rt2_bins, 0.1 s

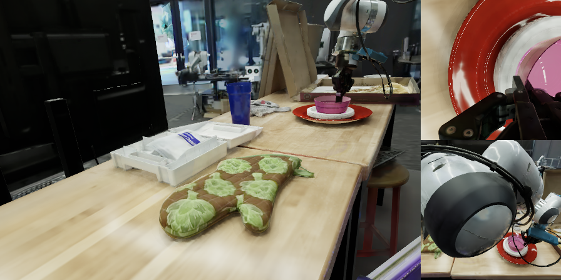R 521 -314 56, -4 24 -97, -12 96 24, 4. Camera -69 587 270, 82 -48 -32, -52 -85 -8

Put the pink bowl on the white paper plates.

0 128 128 128 128 128 128 255
